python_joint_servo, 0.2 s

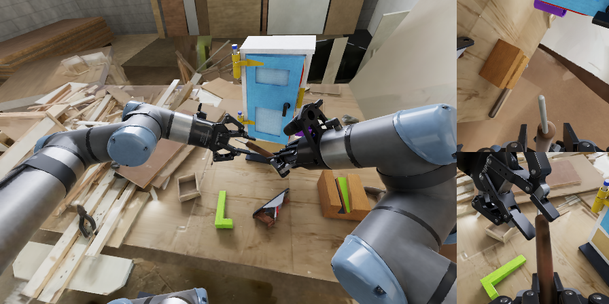R joints -43 -69 -127 -28 97 -7, 404 -16 339, 39 61 -69, 84 -54 0, 16. L joints -73 -76 -116 -93 26 -9, 443 51 346, 15 -89 -43, 51 -30 81, 40. Camera 73 6 734, 65 19 -74, 17 -98 -10
right.servo_j([-0.749, -1.204, -2.211, -0.495, 1.701, -0.127])
right.gripper.move(0.016)
left.servo_j([-1.271, -1.335, -2.030, -1.624, 0.459, -0.164])
left.gripper.move(0.040)

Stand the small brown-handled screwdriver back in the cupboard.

right.gripper.move(0.000)
left.servo_j([-1.168, -1.319, -1.949, -1.903, 0.497, 0.042])
